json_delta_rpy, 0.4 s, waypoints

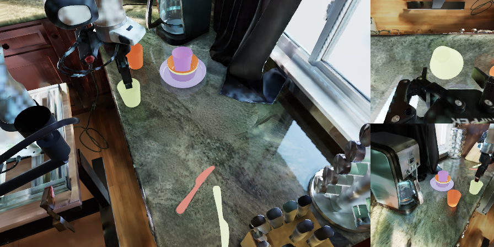R 355 -31 116, 0 1 -100, -1 100 1, 88. Camera 337 -672 679, 20 57 -80, 94 -34 -1

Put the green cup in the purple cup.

{"arm": {"position": {"x": 0.1, "y": -0.2, "z": -41.9}, "rotation": {"roll": -0.1, "pitch": 0.3, "yaw": -0.2}}}
